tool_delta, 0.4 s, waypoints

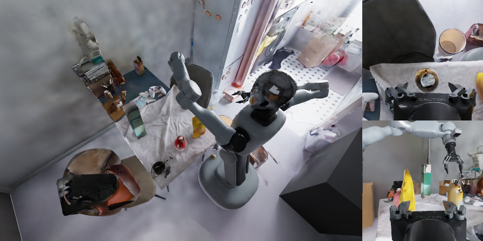R 433 1002 860, -96 0 -28, -28 0 96, 79. L 38 937 930, 21 97 16, 58 1 -82, 94. Camera 1201, 0 84 54, 100 0 0

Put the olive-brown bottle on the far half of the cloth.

R500500500500500500501 L497501525500499500498
